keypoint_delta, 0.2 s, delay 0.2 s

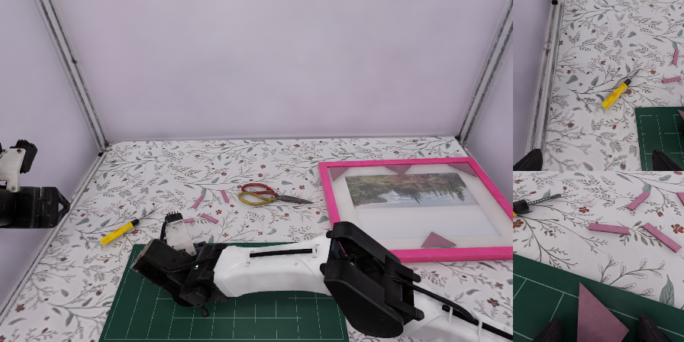R -187 619 461, -26 56 79, 95 -2 32, 58. L -410 429 435, 4 72 70, 100 -1 -5, 84. Camera 635, -3 64 77, 100 5 0

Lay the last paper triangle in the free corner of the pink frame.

R500500500526500508475500491 L500500500505499500496500500
